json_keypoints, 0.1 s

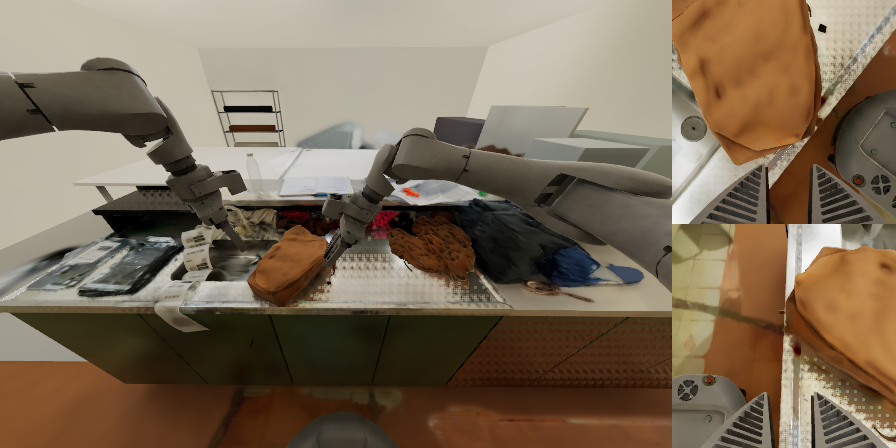R 499 51 247, -1 48 -88, 100 4 0, 29. L 504 308 305, 13 -18 -98, -79 -61 1, 30. Base. Camera 63 24 661, 84 0 -54, -1 -100 0
{"right": {"points": [501.1, -7.2, 351.8, 474.9, 49.7, 246.5, 523.9, 51.5, 246.7]}, "left": {"points": [488.1, 328.8, 422.2, 484.0, 292.4, 305.3, 523.3, 322.8, 305.0]}, "base": [0.0, 0.0, 0.000]}

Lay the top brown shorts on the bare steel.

{"right": {"points": [500.9, -7.1, 351.7, 474.7, 49.9, 246.5, 523.7, 51.5, 246.6]}, "left": {"points": [488.0, 328.9, 422.1, 484.3, 292.8, 305.2, 522.9, 322.6, 304.9]}, "base": [9.5, -2.9, 0.000]}
